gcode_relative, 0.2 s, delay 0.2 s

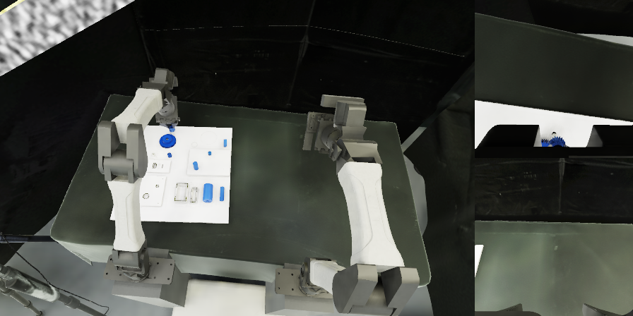R 343 -245 242, 76 1 -65, 0 -100 -1, 73. L 495 246 58, 41 9 -91, 18 -98 -1, 12. Camera -118 -25 899, 51 2 -86, 7 -100 3

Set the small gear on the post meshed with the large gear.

T2 G91 G1 X0.4 Y0.2 Z0.0 A0.0 B0.0 C0.0 S0.0
